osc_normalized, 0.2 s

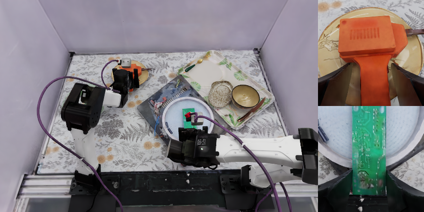R 147 -93 109, 72 -6 -69, 0 -100 8, 54. L 527 199 48, 93 -3 -35, -3 -100 0, 66. Camera -127 25 847, 51 2 -86, 0 -100 -2

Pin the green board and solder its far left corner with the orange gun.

[0.000, 0.000, 0.000, 0.000, 0.000, 0.000, -0.99, -0.044, 0.000, -0.006, 0.002, 0.016, -0.001, -0.90]
